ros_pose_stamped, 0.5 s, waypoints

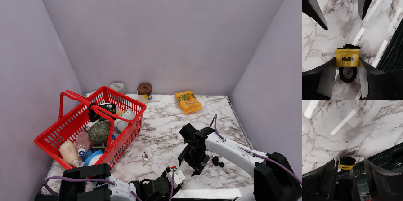R 193 -151 71, -3 -2 -100, -65 -76 3, 64. L 143 -87 38, 50 -76 -42, -84 -54 -2, 44. Camera -79 30 826, 70 1 -72, 2 -100 1
right_pose: {position: {x: 0.1932, y: -0.1507, z: 0.0707}, orientation: {x: 0.939, y: -0.344, z: -0.010, w: 0.012}}
right_gripper: {position: 0.0635}
left_pose: {position: {x: 0.1431, y: -0.0866, z: 0.0385}, orientation: {x: 0.735, y: -0.411, z: 0.478, w: 0.251}}
left_gripper: {position: 0.0437}

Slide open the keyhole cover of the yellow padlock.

right_pose: {position: {x: 0.1933, y: -0.1508, z: 0.0706}, orientation: {x: 0.939, y: -0.344, z: -0.010, w: 0.012}}
right_gripper: {position: 0.0637}
left_pose: {position: {x: 0.1451, y: -0.0907, z: 0.0665}, orientation: {x: 0.730, y: -0.400, z: 0.489, w: 0.261}}
left_gripper: {position: 0.0297}
